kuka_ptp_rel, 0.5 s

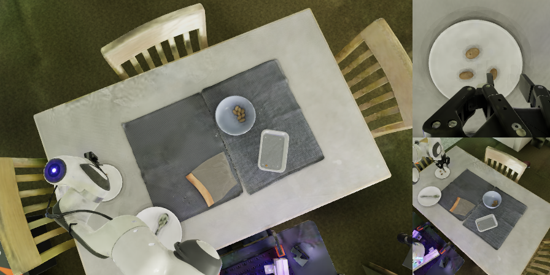R joints 35 57 -5 -69 2 126 128, 650 381 42, 1 -5 -100, 99 -14 2, 40. Camera 451 32 1294, 13 -5 -99, -38 -93 0

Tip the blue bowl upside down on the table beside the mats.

PTP_REL {A1 0.90, A2 -7.54, A3 -7.57, A4 -12.63, A5 -6.57, A6 -3.02, A7 3.00}
GRIP(39.8)
